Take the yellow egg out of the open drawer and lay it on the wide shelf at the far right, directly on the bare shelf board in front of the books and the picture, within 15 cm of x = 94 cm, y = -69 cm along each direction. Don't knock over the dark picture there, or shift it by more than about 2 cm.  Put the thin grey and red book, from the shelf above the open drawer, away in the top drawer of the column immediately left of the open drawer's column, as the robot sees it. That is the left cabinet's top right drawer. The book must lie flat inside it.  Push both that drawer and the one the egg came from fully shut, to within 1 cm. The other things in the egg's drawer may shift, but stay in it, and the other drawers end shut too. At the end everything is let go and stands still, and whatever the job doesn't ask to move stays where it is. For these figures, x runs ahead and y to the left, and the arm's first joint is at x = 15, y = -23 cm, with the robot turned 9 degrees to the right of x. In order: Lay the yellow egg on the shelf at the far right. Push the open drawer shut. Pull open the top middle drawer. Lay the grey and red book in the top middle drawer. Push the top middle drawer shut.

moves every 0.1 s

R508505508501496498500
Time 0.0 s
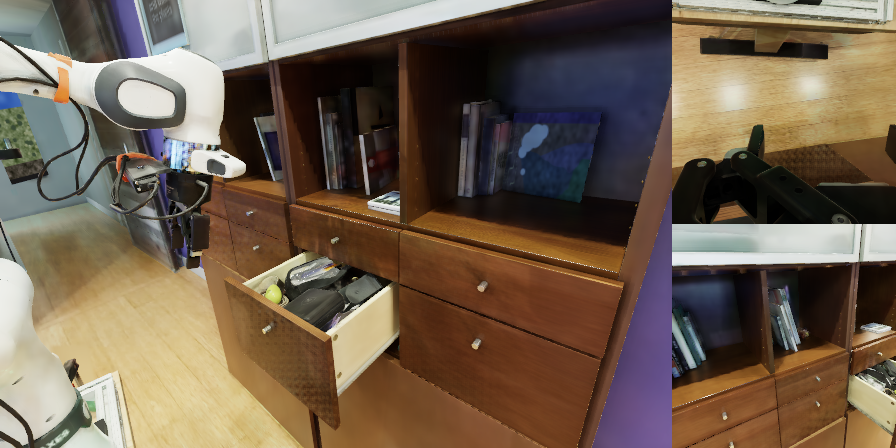C521 R424567384474596491436490577088e347485320

R517511515502492496500
R526517523504488494492
R532521528504486493492
R535523529503484493488
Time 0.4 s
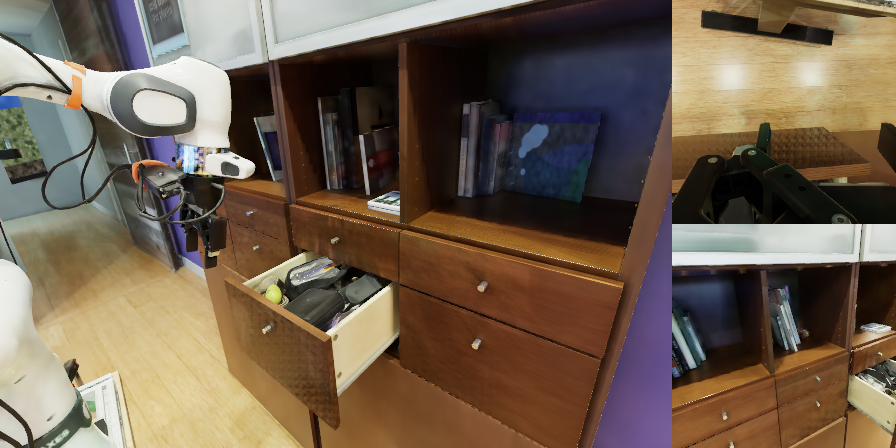C521 R430571391480598493429490569079e351484322

R536523530503484493495
R537522530503483492491
R539520531504483492495
R539518531504483492491
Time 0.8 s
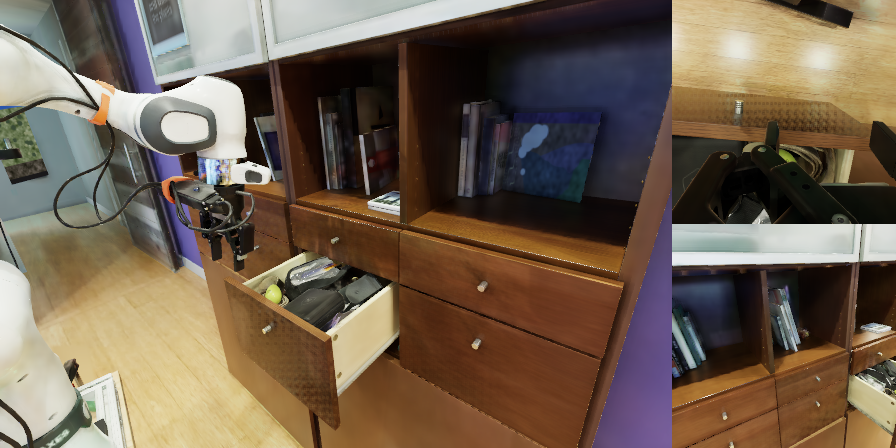C521 R439579399488599495418493557069e359481327

R537516530504484493500
R530512523502488494500
R526510520502489495500
R524508518502491495500
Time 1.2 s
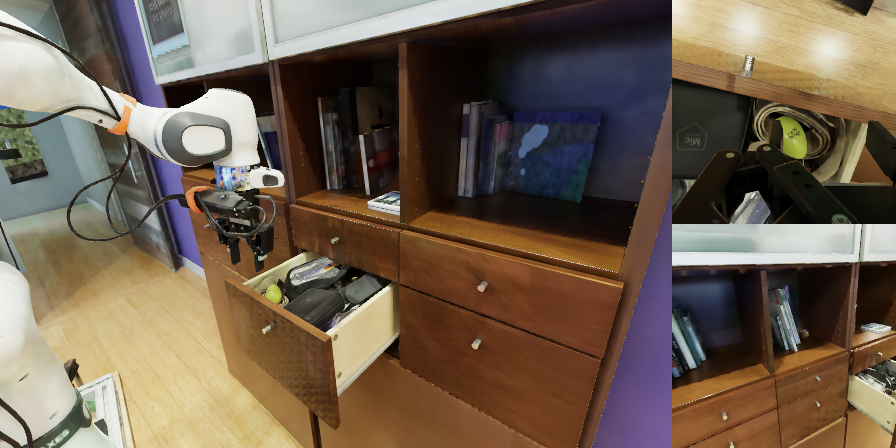C521 R446583406494600497412496547065e365479333

R522506516502491496500
R520505514502492496500
R518503512502494497500
R516502510501495497494
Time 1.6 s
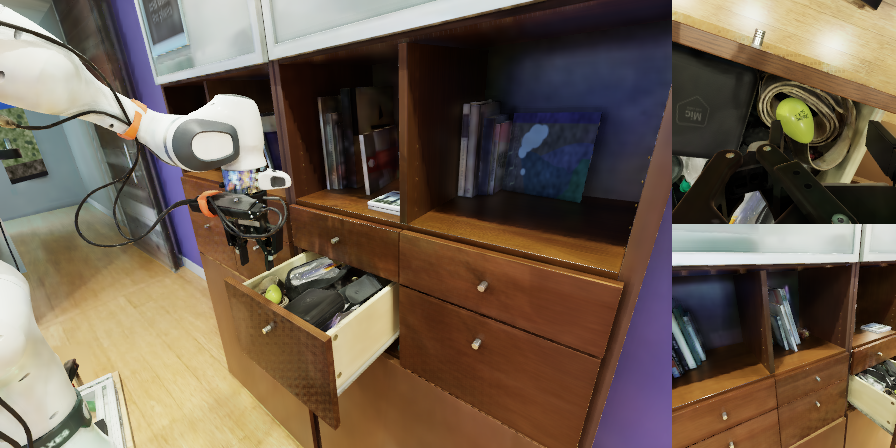C521 R450586409496600498409497541064e368479335

R515502509501495497494
R514502509501495497495
R514502509501495497500
R514502508501495497500
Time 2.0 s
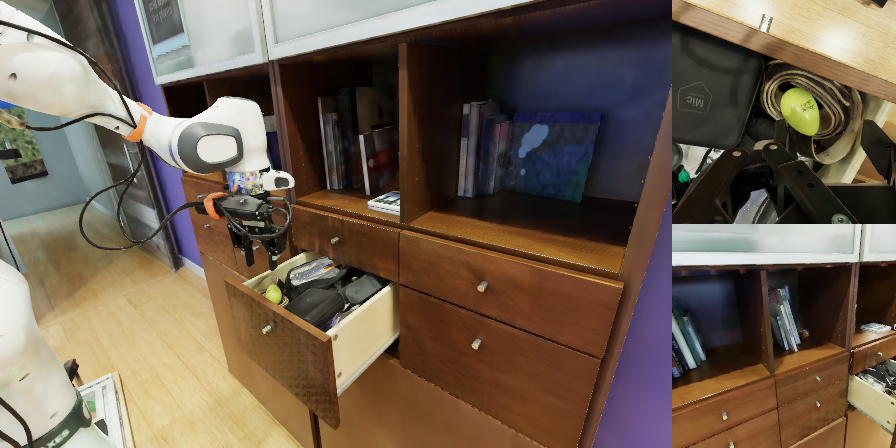C521 R452587411498600499407499538058e370479337

R512500506501496498500
R510499504501498498500
R509498503
R508498503
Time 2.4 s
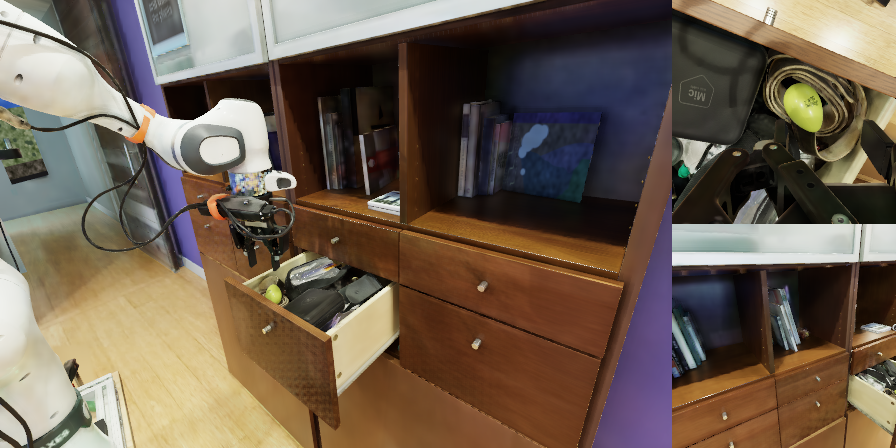C521 R453587412498600499407499537058e371479338

R508498503
R507498502
R506498502
R504499501
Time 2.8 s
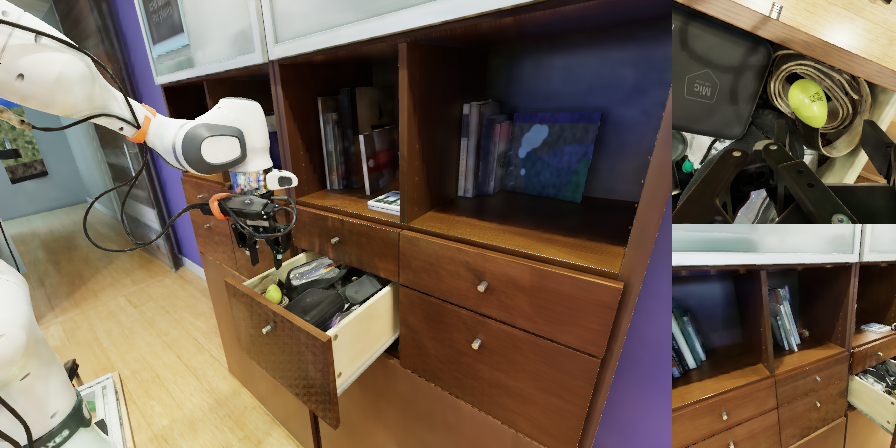C521 R454587412500600500407500536058e371479338

R502499501
hold
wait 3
R500510499
R500520499
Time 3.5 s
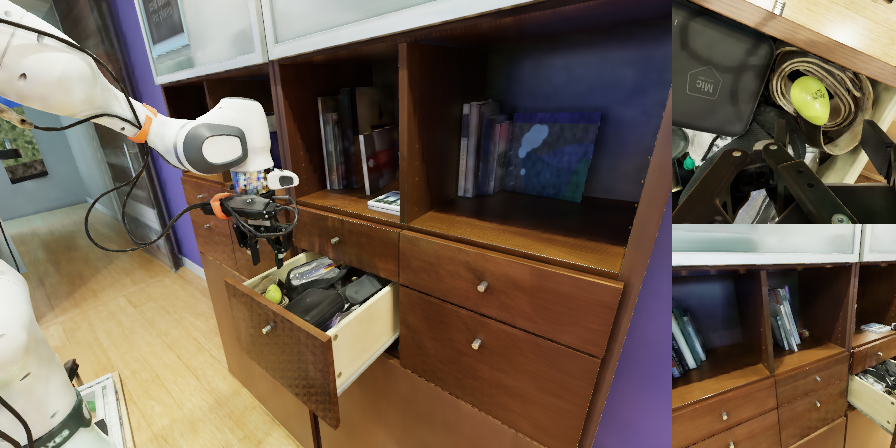C521 R455587413500600500407500536058e372478339

R500531499
R499540497
R498542497
R497540496
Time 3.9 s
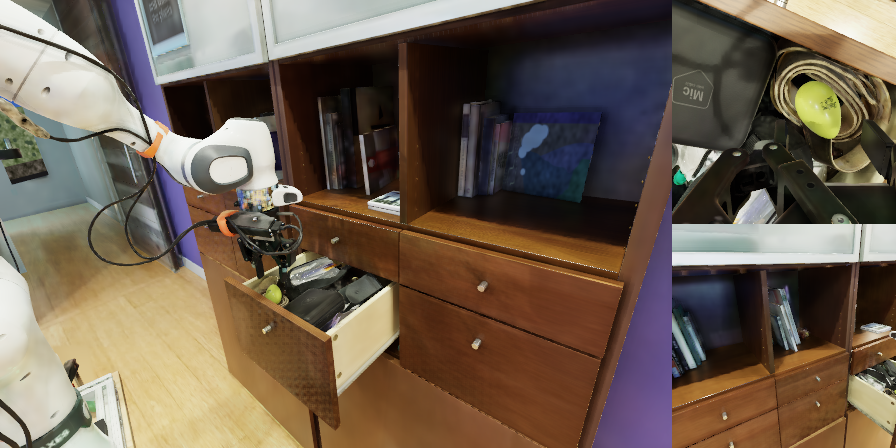C521 R456597413500600500407500536058e376479342

R497533496
R497528496
R497521497
R497517497
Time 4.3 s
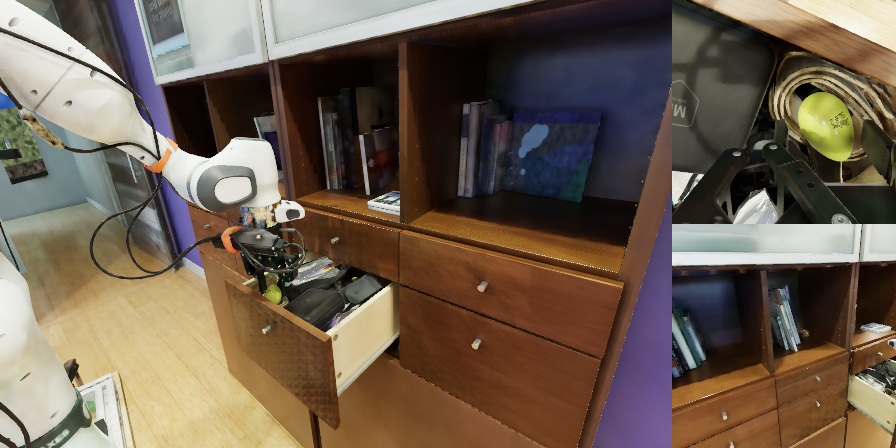C521 R456606413500600499407500536058e380479346

R497512497
R496509496
R496505496
R496503496
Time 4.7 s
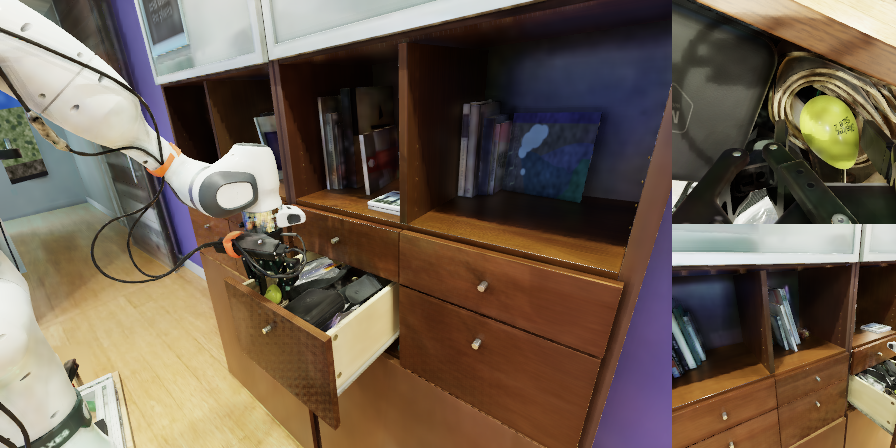C521 R456608413500600499407500536058e381479347

R496502496
R496502496
R496502496
R496502496
R497500497
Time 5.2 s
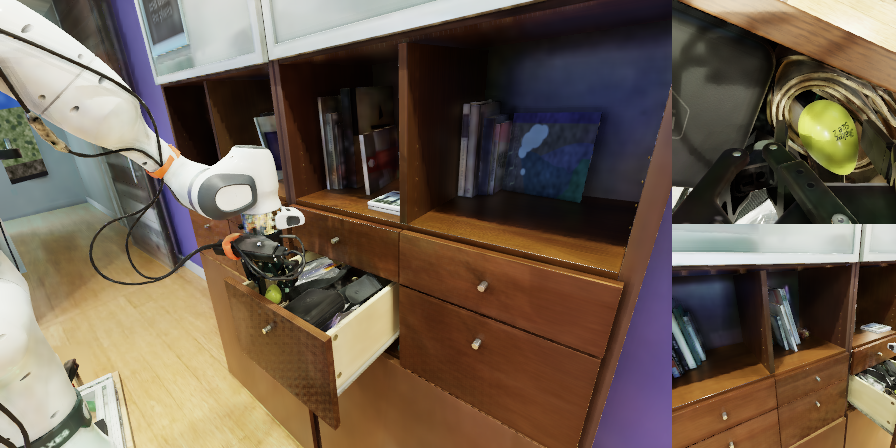C521 R455609413500600499407500536058e381479347

R498499497
R499497498
R499497499500500500460
R500497499500500500460
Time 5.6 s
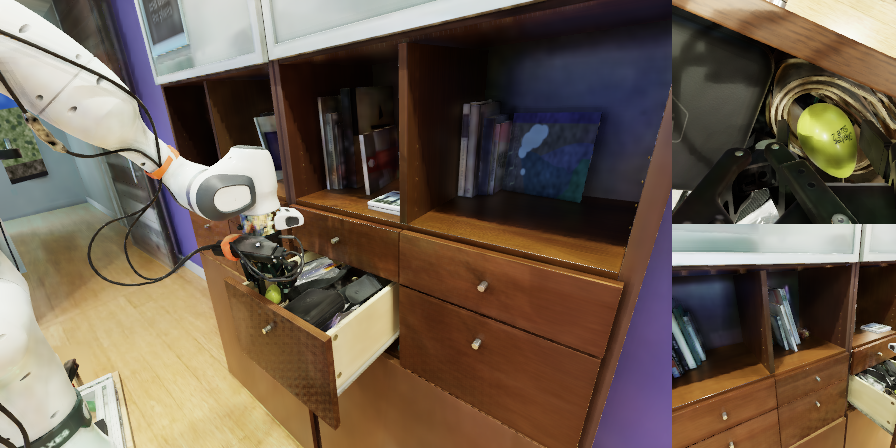C521 R455609413500600500407500536051e381479347

R499498499500500500460
R499499499500500500460
R499500499500500500460
R500500499500500500460
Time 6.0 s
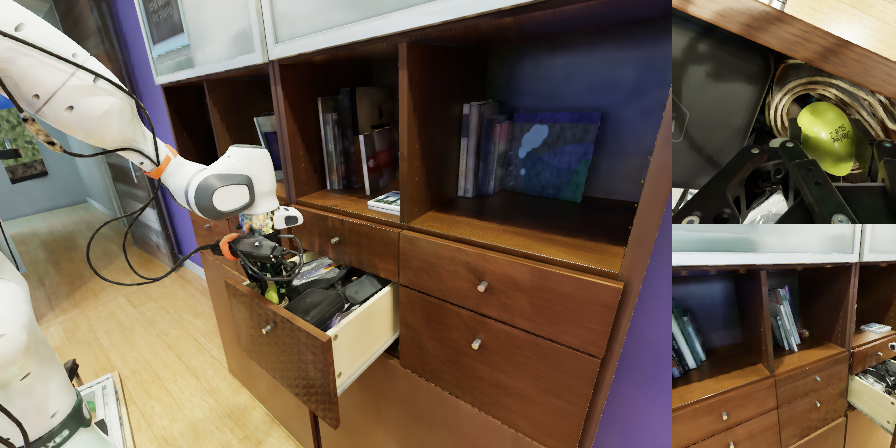C521 R455608413500600500407500536041e380479346

R500500500500500500460
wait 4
R501490500
R501479500
R502463499
R504450497
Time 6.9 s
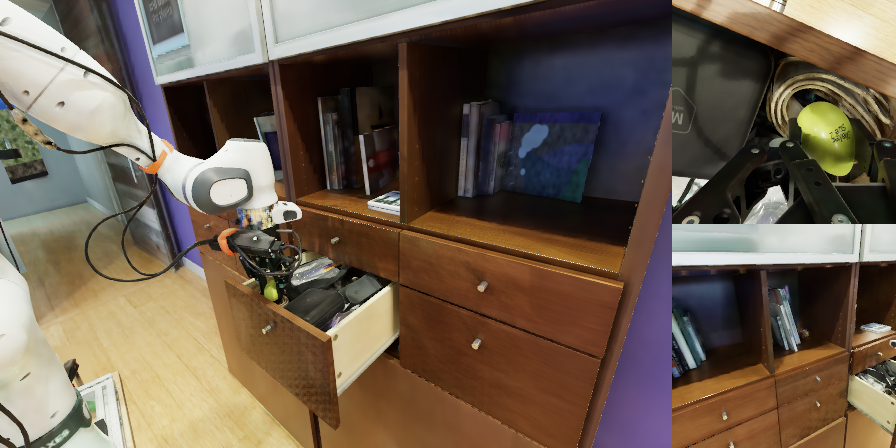C521 R455603412501600501407500536041e378479344

R509448495
R513451494
R511468494
R507483496
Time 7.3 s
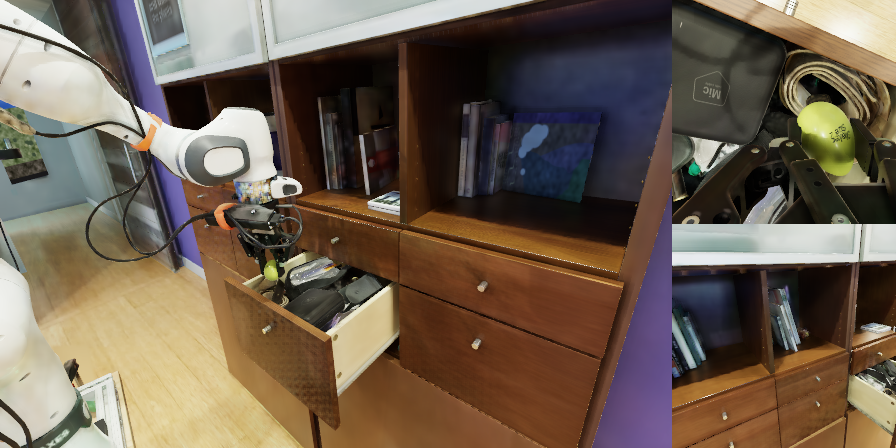C521 R457590411502600502407501536041e372478339

R504494498
R503499500498499502490
R503499500498499502490
R503499500
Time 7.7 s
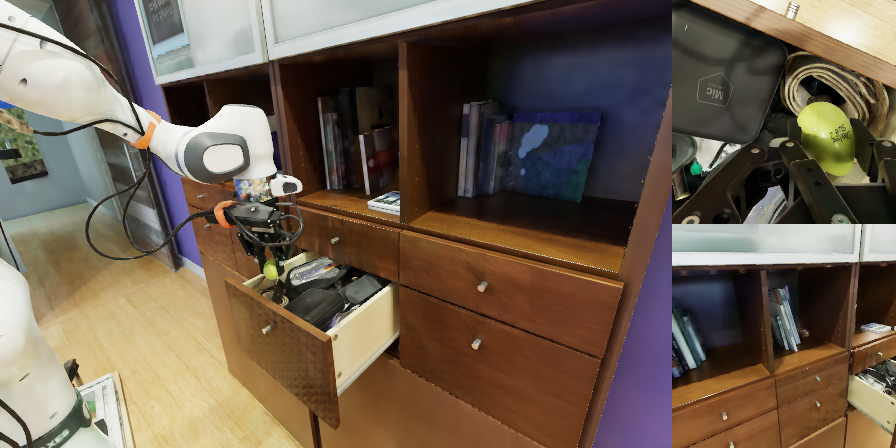C521 R457590410501600501406500535041e372478338

R504499501
R504500502
R503501502
R502502501
